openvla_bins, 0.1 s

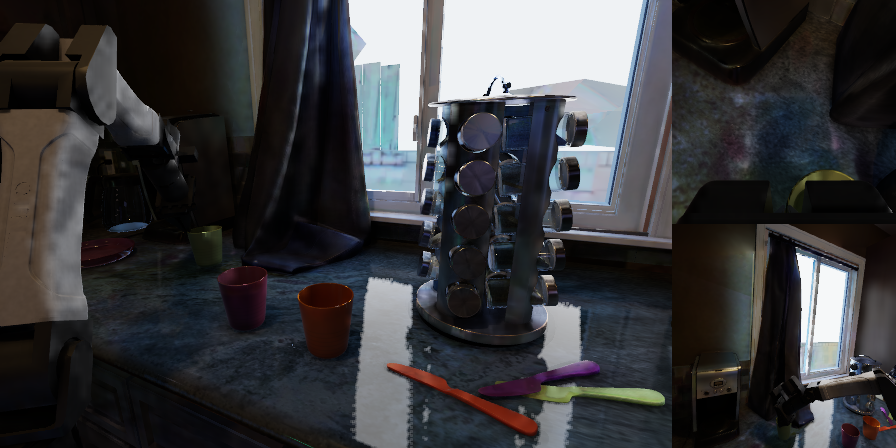R -340 15 784, -4 52 85, 99 -11 11, 1. Camera 297, -2 -97 -26

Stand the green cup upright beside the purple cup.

130 129 120 127 128 128 0
